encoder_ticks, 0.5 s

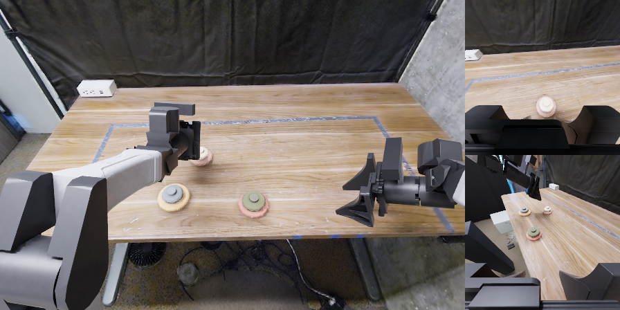R joints -18 87 56 -38 -59 -65, 327 -223 121, 44 76 -48, 87 -50 0, 74. L joints -9 109 73 7 0 0, 522 165 112, 86 -14 -50, -16 -99 0, 49. Camera 15 49 626, 68 -2 -73, -4 -100 -1
1849,3043,2689,1621,1376,1305,74,1944,3292,2874,2126,2048,2046,49

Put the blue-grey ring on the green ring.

1849,3043,2689,1621,1376,1305,74,1976,3141,2720,2100,2048,2047,49
